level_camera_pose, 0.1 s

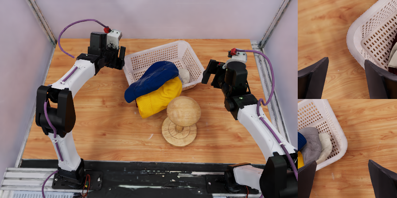R 252 757 545, -2 39 92, 97 21 -7, 86. L -167 819 675, 31 63 71, 92 -2 -39, 61. Camera 962, -2 87 50, 100 2 0
R563689386498539592597521493086 L458705419531563571592498461061

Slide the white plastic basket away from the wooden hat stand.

L460703421533563571591500458060
